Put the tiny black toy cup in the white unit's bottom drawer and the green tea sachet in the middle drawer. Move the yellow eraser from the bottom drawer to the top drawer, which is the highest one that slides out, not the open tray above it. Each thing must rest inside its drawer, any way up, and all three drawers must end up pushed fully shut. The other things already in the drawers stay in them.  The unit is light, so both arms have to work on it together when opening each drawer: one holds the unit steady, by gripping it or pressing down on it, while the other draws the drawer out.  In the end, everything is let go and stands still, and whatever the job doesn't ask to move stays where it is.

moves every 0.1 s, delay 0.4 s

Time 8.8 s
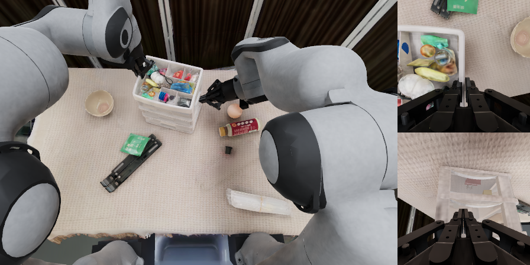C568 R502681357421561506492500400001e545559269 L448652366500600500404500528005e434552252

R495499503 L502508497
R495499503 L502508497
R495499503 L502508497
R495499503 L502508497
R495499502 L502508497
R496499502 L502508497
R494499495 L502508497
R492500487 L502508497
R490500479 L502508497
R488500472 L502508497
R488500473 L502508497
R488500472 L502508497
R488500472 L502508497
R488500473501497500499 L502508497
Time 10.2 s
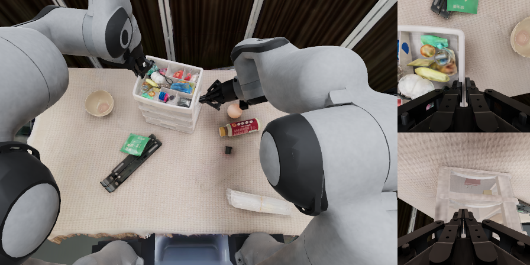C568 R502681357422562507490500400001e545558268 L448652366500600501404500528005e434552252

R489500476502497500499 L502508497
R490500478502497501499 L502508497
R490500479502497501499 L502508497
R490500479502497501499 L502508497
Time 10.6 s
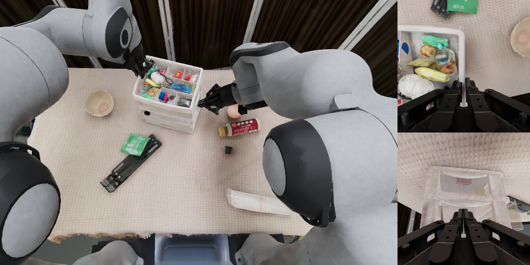C568 R500681352422562507489498401001e545557265 L448652366500600501404500528005e434552252

R490500479502497501499 L502508497
R490500479502497501499 L502508497
R491500482502497500499 L502508497
R492499485502497500499 L502508497
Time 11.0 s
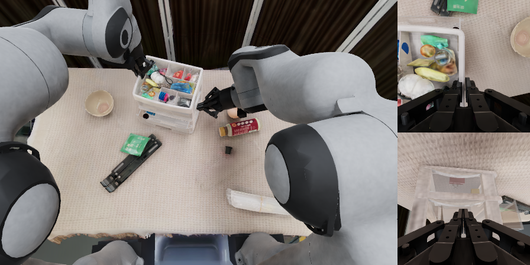C568 R499681349422562507489498401001e545555264 L448652366500600501404500528005e434552252

R493499487502497500499 L502508497
R493499488502497501499 L502508497
R493500489502497501499 L502508497
R493500489502497501499 L502508497
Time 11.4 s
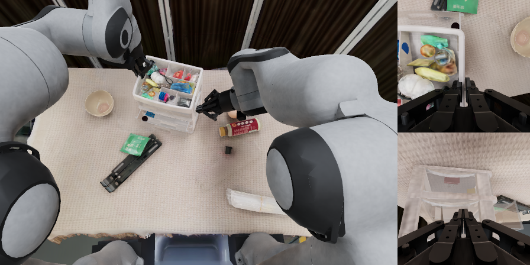C568 R499681346422562507489498401001e545554262 L448652366500600501404500528005e434552252

R493499490501497501499 L502508497
R494499492 L502508497
R494499493 L502508497
R494499493 L502508497
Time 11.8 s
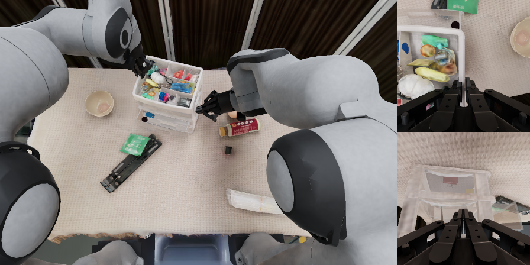C568 R498681345422562507490499401001e545554262 L448652366500600501404500528005e434552252

R494499493 L502508497
R494499493 L502508497
R494499493 L502508497
R494499493 L502508497
R494499493 L502508497
R494499493 L502508497
R494499493 L502508497
R494499493 L502508497
R508499492501497501499 L502508497
R522499491501497501499 L502508497
R531499491501497501499 L502508497
R539499491501497501499 L502508497
R529497478501494501499 L502508497
R514496464501491501499 L502508497
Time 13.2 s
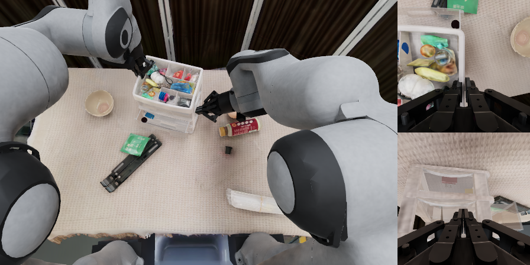C568 R498681345422562507490499400001e546554262 L448652366500600501404500528005e434552252

R500495451500488501499 L502508497
R492494444500487501499 L502508497
R492493450501488501499 L502508497
R489493456501489501499 L502508497
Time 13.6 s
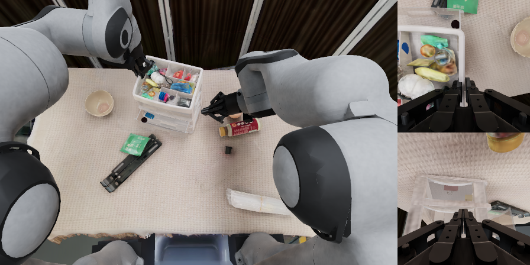C568 R505682344422563506491500400001e547554261 L448652366500600501404500528005e434552252

R488493461501490501499 L502508497
R487493475501492501499 L502508497
R486494487501494501499 L502508497
R490495495501496501499 L502508497
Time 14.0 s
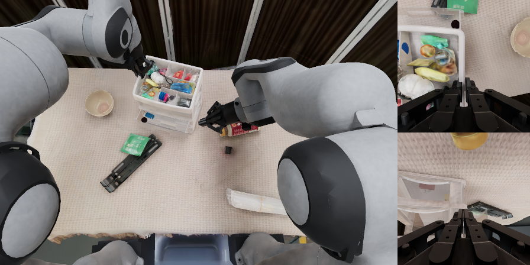C568 R502683333422562499500499400001e547552258 L448652366500600501404500528005e434552252

R493496499 L502508497
R495497502 L502508497
R495497504 L502508497
R497498504 L502508497
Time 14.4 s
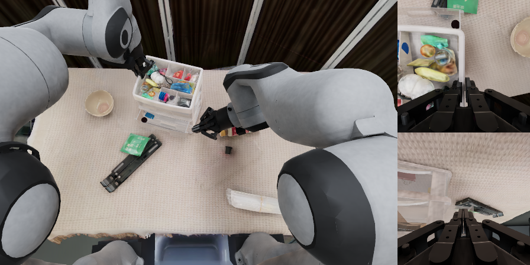C568 R495682325422562494507499400001e546550255 L448652366500600501404500528005e434552252

R499499504 L502508497
R496499495 L502508497
R494499485 L502508497
R491499475 L502508497
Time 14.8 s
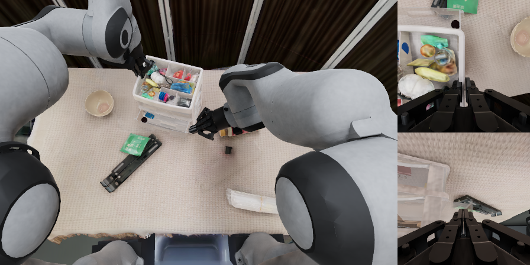C568 R493681325422562493509500400001e546550255 L448652366500600501404500528005e434552252

R489499467 L502508497
R490499471 L502508497
R491499472 L502508497
R492498475 L502508497
R493498477 L502508497
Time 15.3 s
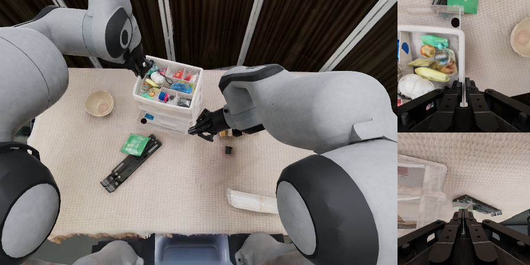C568 R492681323421561493508499400001e546550254 L448652366500600501404500528005e434552252

R494498480 L502508497
R495498482 L502508497
R495498484 L502508497
R495498485 L502508497
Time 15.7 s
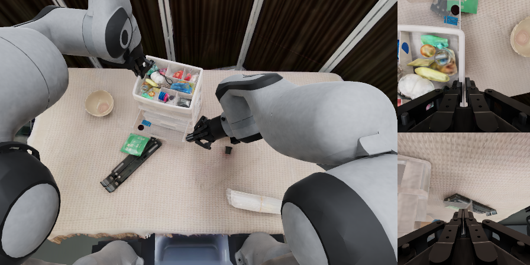C568 R490681316422562493508498400001e546548250 L448652366500600501404500528005e434552252

R496498486 L502508497
R496498486 L502508497
R496498488 L502508497
R497498491 L502508497
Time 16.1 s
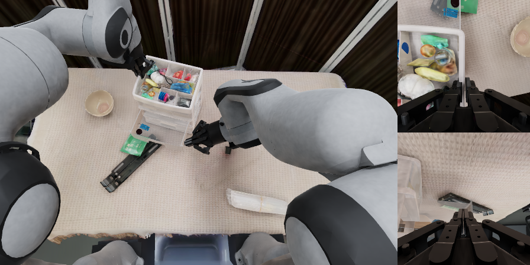C568 R489681312422562493508498400001e546547247 L448652366500600501404500528005e434552252

R498498493 L502508497
R498498495 L502508497
R499498496 L502508497
R499498496 L502508497
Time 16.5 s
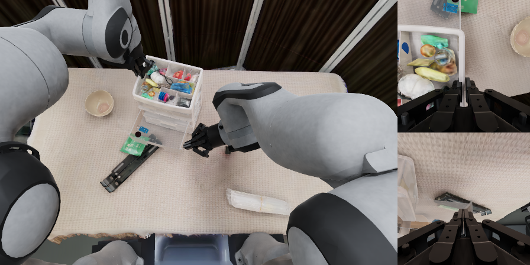C568 R488681309422562493508498400001e546546246 L448652366500600501404500528005e434552252

R499498497 L502508497
R499498499 L502508497
L502508497
R500498501 L502508497
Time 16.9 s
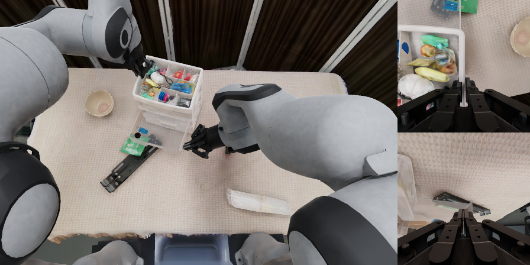C568 R487681308422562493508499400001e546546245 L448652366500600501404500528005e434552252

R500498501 L502508497
R500498501 L502508497
R500498501 L502508497
R500498501 L502508497
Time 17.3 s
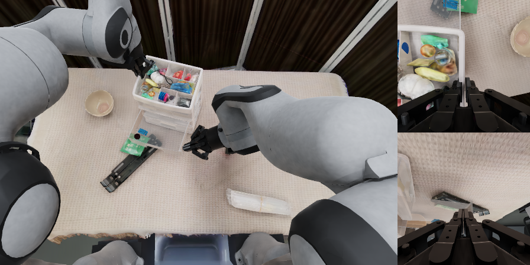C568 R487681307422562493509500400001e546546245 L448652366500600501404500528005e434552252

R500498501 L502508497
R500498501 L502508497
R500498501 L502508497
R515497498 L502508497
R529497495 L502508497
R538496493495504498499 L502508497
R542497490490506496499 L502508497
R532492484484511494499 L502508497
R519486479480514493499 L502508497
R497473468480517493499 L502508497
R482463460481519493499 L502508497
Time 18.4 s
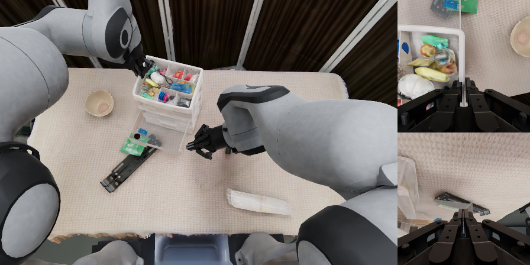C568 R492680308422562495507500400001e547545242 L448652366500600501404500528005e434552252

R467458454483520494540 L502508497
R457456452484522496540 L502508497
R459464458486522498538 L502508497
R464474466487522500529 L502508497
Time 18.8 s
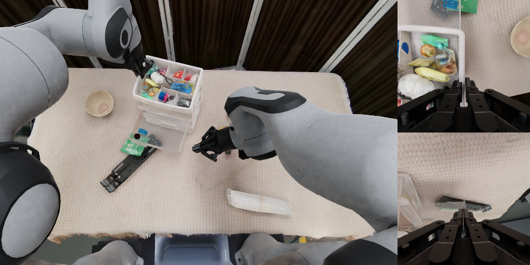C568 R495675304423564495492483402001e550543233 L448652366500600501404500528005e434552252

R474484476489519500520 L502508497
R475493483487520501510 L502508497
R473499488485522502500 L502508497
R471505492483523503500 L502508497
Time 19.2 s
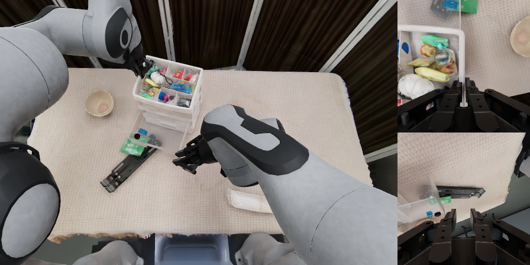C568 R480662292424564500474469409027e554542211 L448652366500600501404500528005e434552252

R470510495482523503500 L502508497
R471515501481523503500 L502508497
R471520506480522502500 L502508497
R472525511479522502500 L502508497
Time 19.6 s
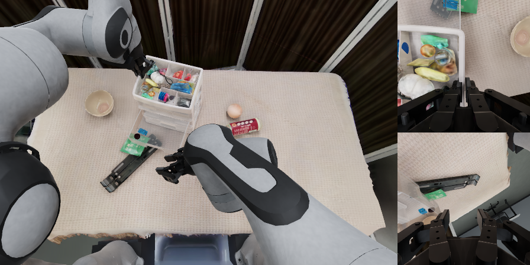C568 R470657286422562509457458420042e556543203 L448652366500600501404500528005e434552252

R473530514479522502500 L502508497
R474534516478522502500 L502508497
R476537518478522502500 L502508497
R478539520478522501500 L502508497
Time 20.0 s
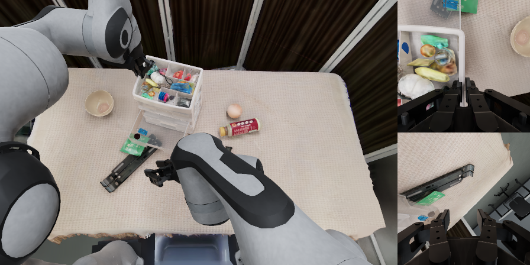C568 R463658284421559518444444438042e554543205 L448652366500600501404500528005e434552252

R479541522478523501500 L502508497
R482543524479523501500 L502508497
R484545525479523502500 L502508497
R486547527479522502500 L502508497
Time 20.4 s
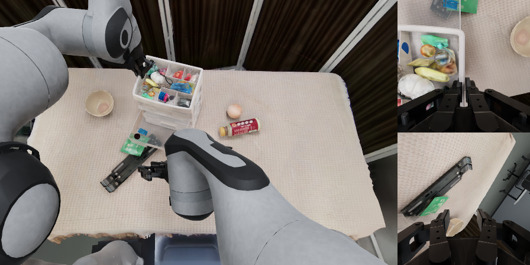C568 R457664287422558525437432463042e547542215 L448652366500600501404500528005e434552252

R489546527481520501500 L502508497
R492540524484516500500 L502508497
R493536522486514500500 L502508497
R495532521488513500500 L502508497
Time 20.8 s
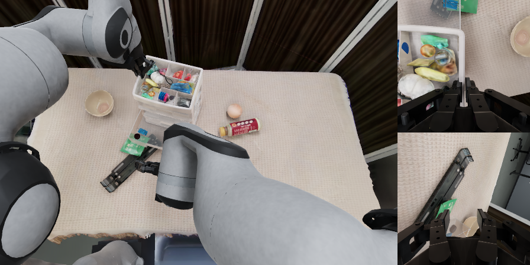C568 R452672291426560531435425491042e539543227 L448652366500600501404500528005e434552252

R496528519489512500500 L502508497
R498526518490510500500 L502508497
R499524516491508499500 L502508497
R499523515491508499500 L502508497
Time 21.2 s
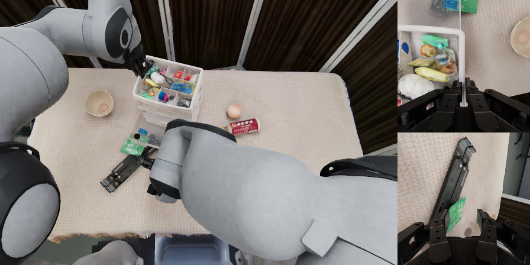C568 R450680295430562534437423511042e534546238 L448652366500600501404500528005e434552252

R499522515492508499500e484512519 L502508497
R499522515492508500500e483512517 L502508497
R499521513493507499500 L502508497
R499519509494505499500 L502508497
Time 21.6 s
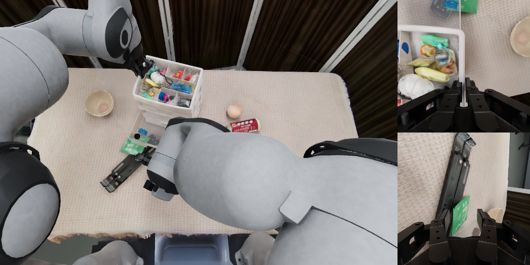C568 R449684298432564536439423521042e531548243 L448652366500600501404500528005e434552252

R500517508495503499500 L502508497
R501516507496502499500 L502508497
R502515508496502498500 L502508497
R502514508497502498500 L502508497
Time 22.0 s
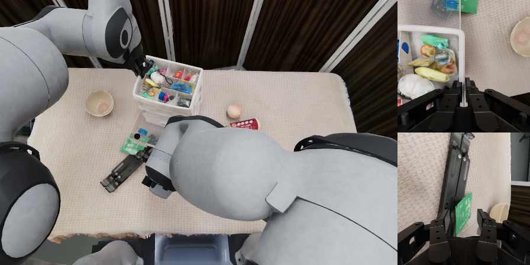C568 R448686300433565537442424528042e529549244 L448652366500600501404500528005e434552252

R501514507497501498500 L502508497
R501513506497501499500 L502508497
R500510504 L502508497
R500506502 L502508497
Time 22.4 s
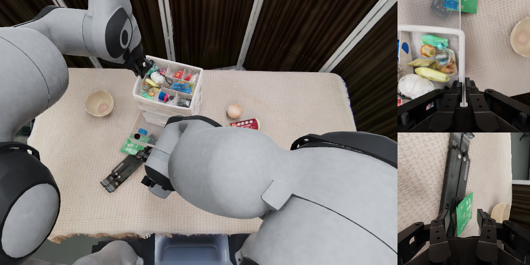C568 R448687300434565537442424530042e528550245 L448652366500600501404500528005e434552252

L502508497
R499498499 L502508497
R500496498 L502508497
R500496498 L502508497
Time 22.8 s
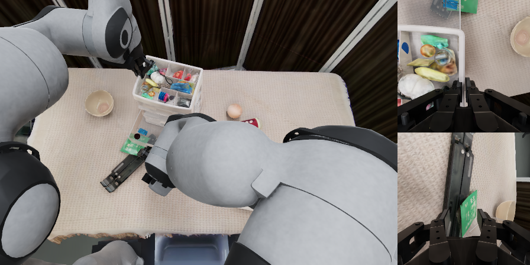C568 R449690302435567536442425533042e527551248 L448652366500600501404500528005e434552252

R501497499 L502508497
R501497499 L502508497
R501497500 L502508497
R501497500 L502508497
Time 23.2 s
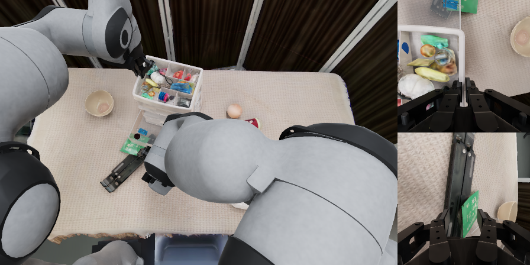C568 R448691302435567536442426533042e526552248 L448652366500600501404500528005e434552252

R501497500 L502508497
R501497499 L502508497
R502498499 L502508497
R502499499 L502508497
R502500498 L502508497
R502500498 L502508497
R502500498 L502508497
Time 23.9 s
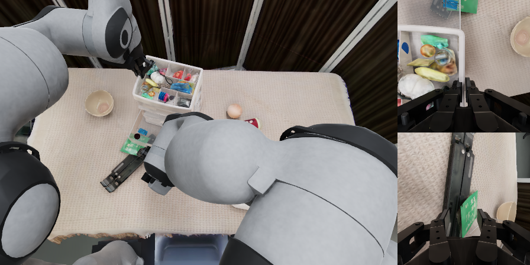C568 R448690302435567536442426533042e526552248 L448652366500600501404500528005e434552252

L502508497
L502508497
L502508497
L502508497
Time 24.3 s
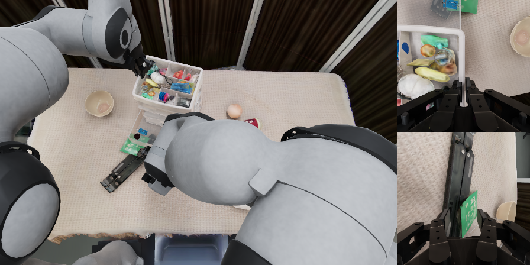C568 R448690302435567536442426533042e526552248 L448652366500600501404500528005e434552252

L502508497
R494506504500500500477 L502508497
R488512508500501500477 L502508497
R488512508500501500480 L502508497
R485516510500501500490 L502508497
